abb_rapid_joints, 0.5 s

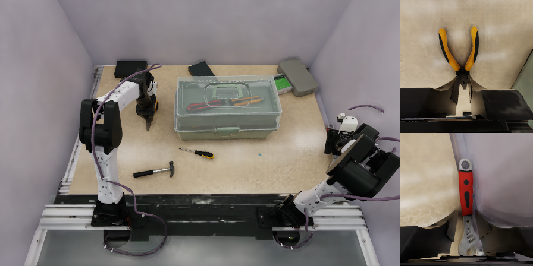R joints -45 97 45 2 -14 -33, 279 -568 23, 60 -28 -75, -22 -96 18, 45. L joints -8 125 94 -45 -1 -4, 432 246 18, 22 -1 -97, -7 -100 -1, 23. Camera -109 12 864, 48 0 -88, 0 -100 0
T_ROB_R: MoveAbsJ [-44.9,97.5,45.2,1.7,-13.6,-32.9], vmax, fine, tool0;
T_ROB_R: g_MoveTo 44.6;
T_ROB_L: MoveAbsJ [-7.9,124.5,94.0,-44.8,-0.7,-3.6], vmax, fine, tool0;
T_ROB_L: g_MoveTo 22.9;

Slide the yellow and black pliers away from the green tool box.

T_ROB_R: MoveAbsJ [-44.7,97.5,45.7,1.5,-13.2,-33.1], vmax, fine, tool0;
T_ROB_R: g_MoveTo 45.8;
T_ROB_L: MoveAbsJ [-7.9,124.2,94.2,-45.4,-0.6,-3.8], vmax, fine, tool0;
T_ROB_L: g_MoveTo 0.0;
